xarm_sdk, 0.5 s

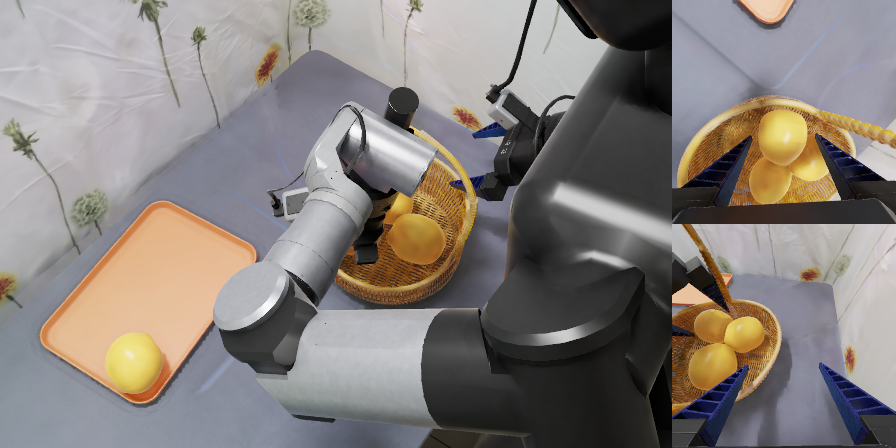R 238 -229 103, 80 10 -59, 13 -99 1, 103. L 331 -44 71, 23 -13 -96, 63 -74 25, 95. Camera 42 450 968, 29 -45 -84, -84 -55 0
right.set_servo_cartesian([237.8, -229.1, 103.1, 178.6, -53.5, 8.9])
right.set_gripper_position(850)
left.set_servo_cartesian([330.8, -44.1, 71.3, 165.3, -5.2, 41.7])
left.set_gripper_position(779)

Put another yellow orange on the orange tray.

left.set_servo_cartesian([330.5, -49.6, 49.0, 165.8, -5.2, 41.6])
left.set_gripper_position(478)
